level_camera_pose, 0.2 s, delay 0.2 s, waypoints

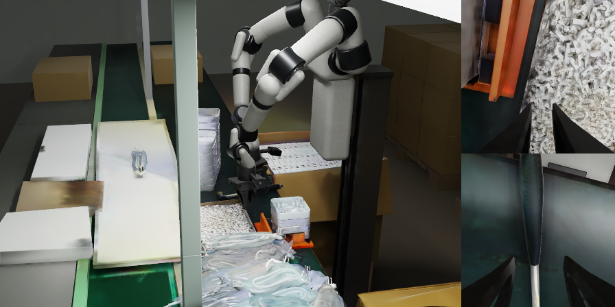R 94 886 1911, 15 99 7, 40 0 -92, 44. L 54 845 1634, 3 99 -13, -91 -3 -42, 19. Camera 944, 0 38 93, 100 0 0
R524721728515599507540500408044 L513711659503599487409497458019

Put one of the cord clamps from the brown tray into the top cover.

R524721728516599506539499408045 L510715661502600493411498454020
